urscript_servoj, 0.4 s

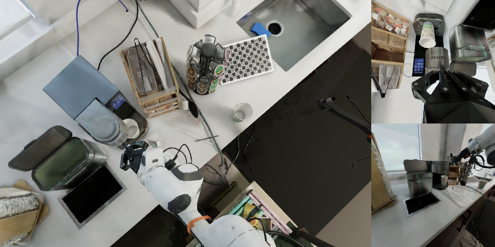R joints 11 -12 -16 -143 -52 190 41, 608 55 305, 81 10 -57, -12 99 0, 0. Camera 395 -52 1188, 14 -13 -98, -66 -75 1
servoj([0.1964, -0.2047, -0.2799, -2.4948, -0.8992, 3.3130, 0.7196])
rq_move(255)

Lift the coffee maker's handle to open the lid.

servoj([0.4875, -0.1779, -0.5268, -2.4178, -0.7703, 3.2501, 0.5975])
